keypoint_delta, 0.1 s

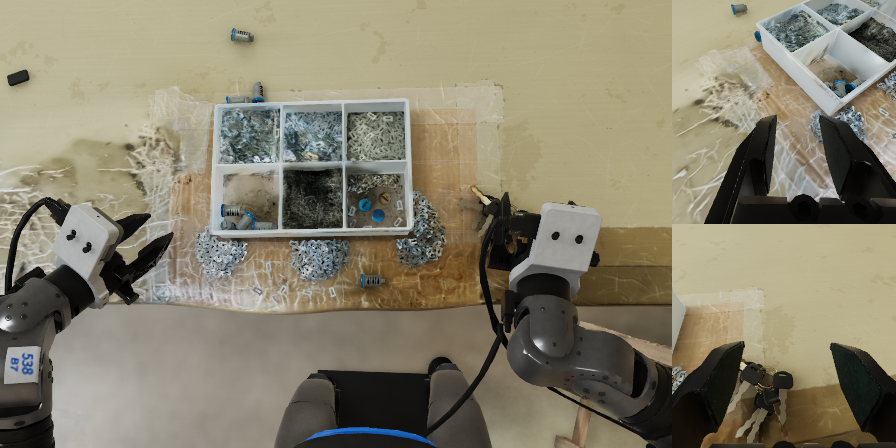R 178 615 151, 14 44 89, 99 0 -16, 64. L -245 625 133, 50 57 65, 80 0 -61, 32. Camera 695, -6 98 21, 100 6 0

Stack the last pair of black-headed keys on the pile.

done
